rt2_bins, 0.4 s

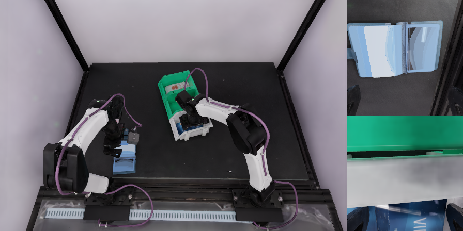R 344 -58 32, 22 -5 -97, 28 -95 11, 75. L 188 273 114, -15 0 -99, -99 -6 15, 86. Camera -170 11 970, 51 3 -86, 2 -100 -2

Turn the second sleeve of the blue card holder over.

0 128 127 129 128 128 128 31 128 128 128 128 128 128 1
